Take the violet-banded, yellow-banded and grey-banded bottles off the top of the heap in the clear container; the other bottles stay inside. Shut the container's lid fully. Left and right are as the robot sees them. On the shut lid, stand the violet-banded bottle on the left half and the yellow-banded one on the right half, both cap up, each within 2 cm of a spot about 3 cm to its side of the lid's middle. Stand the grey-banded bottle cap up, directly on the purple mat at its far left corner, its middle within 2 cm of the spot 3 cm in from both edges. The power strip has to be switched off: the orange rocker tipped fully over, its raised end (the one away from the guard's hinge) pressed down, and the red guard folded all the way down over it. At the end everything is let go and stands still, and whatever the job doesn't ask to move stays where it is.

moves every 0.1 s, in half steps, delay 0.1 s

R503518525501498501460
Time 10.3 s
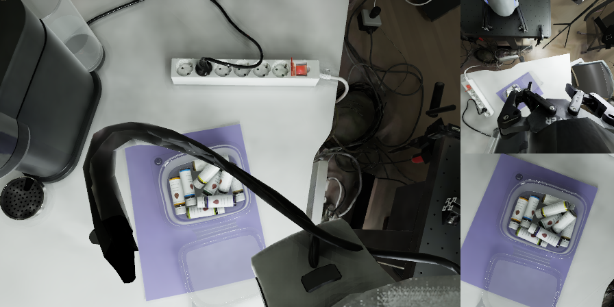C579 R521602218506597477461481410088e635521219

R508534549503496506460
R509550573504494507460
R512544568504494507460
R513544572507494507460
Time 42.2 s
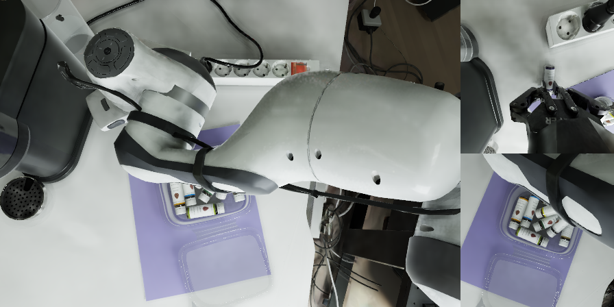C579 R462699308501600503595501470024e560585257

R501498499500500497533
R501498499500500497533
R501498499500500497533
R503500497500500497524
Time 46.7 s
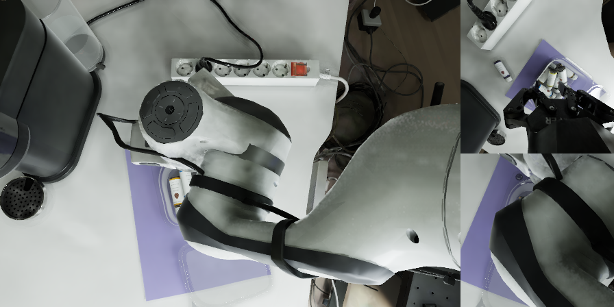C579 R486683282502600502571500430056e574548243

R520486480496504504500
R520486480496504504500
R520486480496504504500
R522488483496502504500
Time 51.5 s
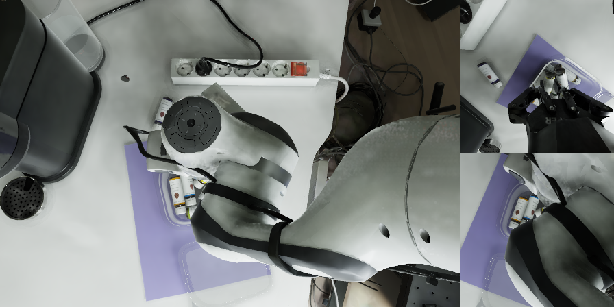C579 R489693279500600499570500428033e572551244

hold
hold
hold
R503500500500500500467
R503500500500500500467
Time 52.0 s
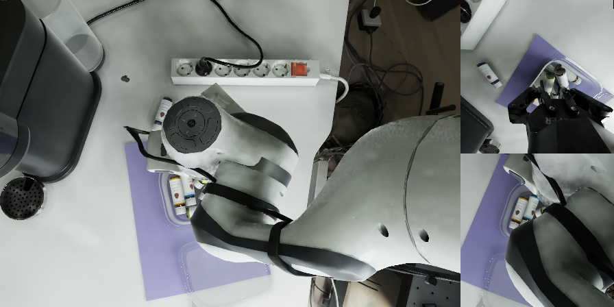C579 R489693279500600499570500428033e572552244

R503500500500500500468
R506496497500500500477
R506496497500500500477
R507496499500500500477
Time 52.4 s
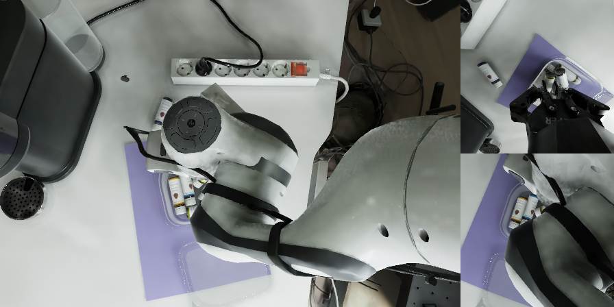C579 R489693279500600499570500428023e572552244

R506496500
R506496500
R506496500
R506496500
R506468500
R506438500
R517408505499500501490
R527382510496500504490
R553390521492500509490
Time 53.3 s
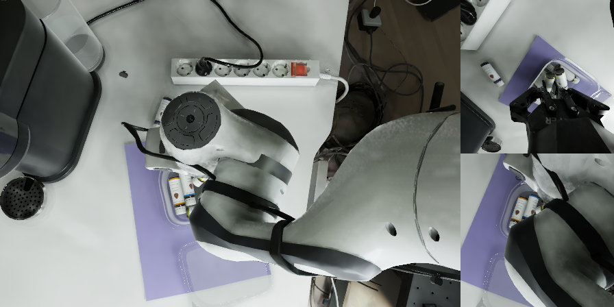C579 R489689280500600499570499428023e574550244

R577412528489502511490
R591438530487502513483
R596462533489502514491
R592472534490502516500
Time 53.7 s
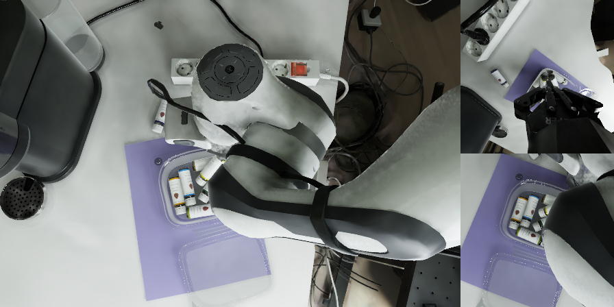C579 R498679285495600492569498428001e583542246

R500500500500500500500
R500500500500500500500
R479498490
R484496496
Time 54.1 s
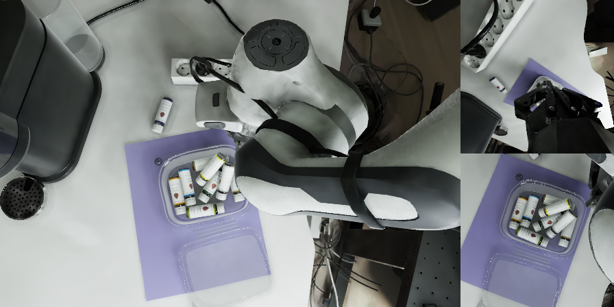C579 R505680287492599488570497428000e587539249

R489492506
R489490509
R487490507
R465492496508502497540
